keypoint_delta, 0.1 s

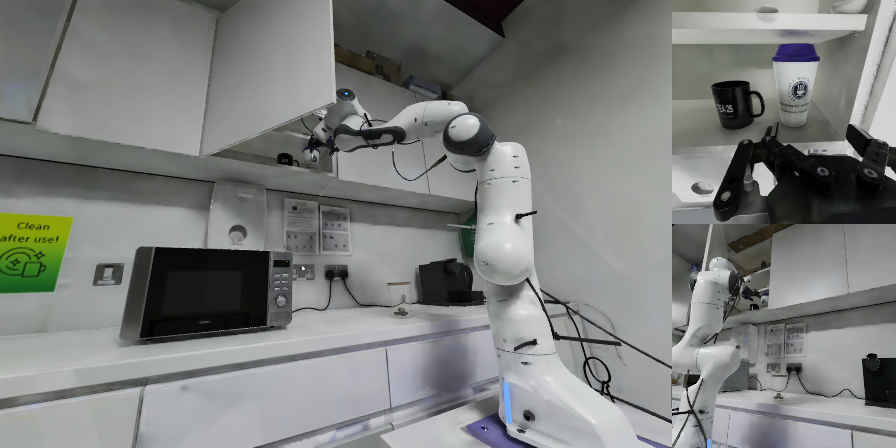R -52 -605 987, -32 11 94, 95 1 32, 88. Camera 134, 1 -25 97, 100 3 0

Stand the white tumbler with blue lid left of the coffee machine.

R479487513500508495490506497
